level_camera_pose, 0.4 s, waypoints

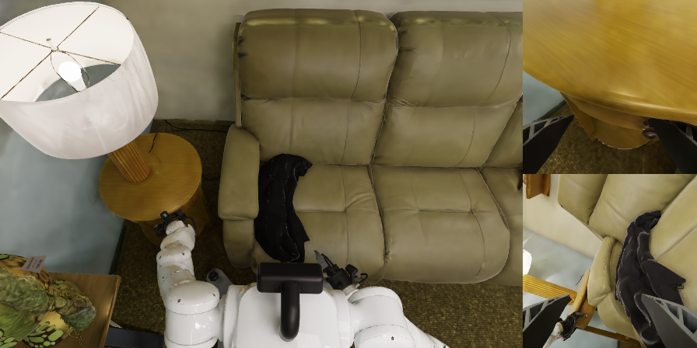R 221 1267 363, -48 14 86, 46 88 11, 85. L -442 1389 569, -48 68 56, 76 1 64, 85. Camera 1336, -1 86 51, 100 1 0
R555817341452514586546588511085 L389847392452568556576501564085

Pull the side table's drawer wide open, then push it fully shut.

L388845395452568556576500565085
